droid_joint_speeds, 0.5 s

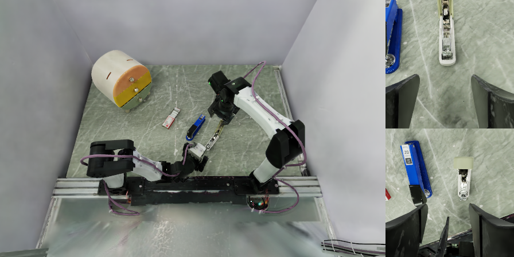R joints 32 93 85 -70 9 68, 270 -132 160, 25 -4 -97, -60 -79 -13, 55. L joints -85 97 28 46 -44 -14, 144 -55 62, 75 -60 -28, -62 -78 -2, 65. Camera -185 -7 936, 46 -1 -89, -1 -100 1

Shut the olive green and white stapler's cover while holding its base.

[-0.16, 0.04, -0.02, 0.06, -0.05, -0.13, 0.35, 0.00, -0.01, 0.01, -0.01, 0.01, 0.01, 0.25]
